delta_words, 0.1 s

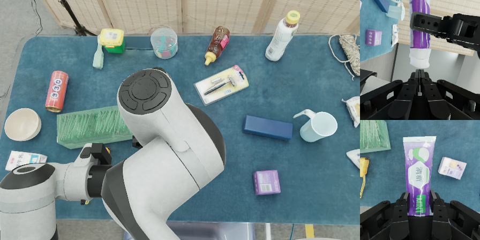R -54 614 134, 0 100 -1, 100 0 4, 30. L -67 603 53, 100 2 1, 1 -97 23, 1. Camera 870, -2 95 32, 100 3 0

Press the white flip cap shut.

R left 2 down 16 near 8 tipaway 1 ccw 7 tipleft 1 close 30 L left 41 up 4 near 2 tipleft 4 close 1
